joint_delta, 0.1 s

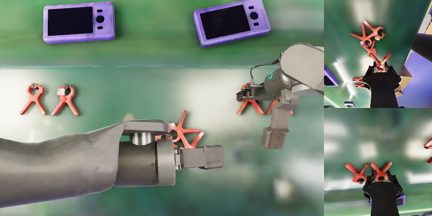R joints 89 37 -126 -78 -30 -38 36, 440 -237 16, 2 7 -100, 1 100 7, 47. L joints -103 13 125 -108 -98 57 3, 285 29 92, 0 2 -100, -100 -3 0, 31. Camera 301 -3 696, 17 1 -99, 0 -100 -1

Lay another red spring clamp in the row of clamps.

R500500500500500500500501 L499500501500500500499486
